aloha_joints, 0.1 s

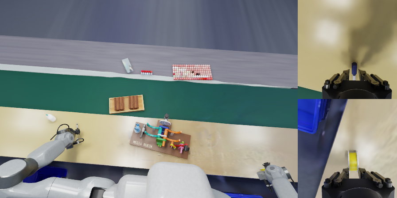R joints -10 -23 -67 97 -36 4 -34, 210 -769 49, 18 -47 -86, 93 36 0, 24. L joints 74 15 5 -101 60 -9 16, 370 587 25, 40 16 -90, -37 93 0, 25. Camera 69 37 1256, 44 2 -90, 8 -100 1
[1.294, 0.258, 0.093, -1.755, 1.051, -0.160, 0.273, 0.28, -0.168, -0.410, -1.167, 1.689, -0.635, 0.072, -0.592, 0.27]

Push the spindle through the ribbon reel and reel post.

[1.302, 0.238, 0.079, -1.742, 1.065, -0.169, 0.279, 0.27, -0.168, -0.410, -1.167, 1.689, -0.635, 0.072, -0.592, 0.00]
